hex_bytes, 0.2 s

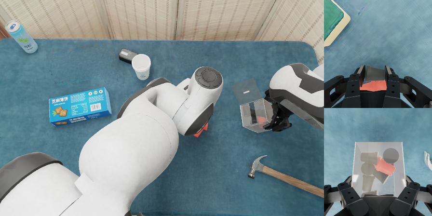R 351 768 287, -26 97 0, 2 0 -100, 76. L 115 838 291, 0 100 1, 75 -1 66, 35. Camera 865, 0 93 38, 100 0 0

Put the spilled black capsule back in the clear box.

80080080080080080095C7B18636E572E810969FFC
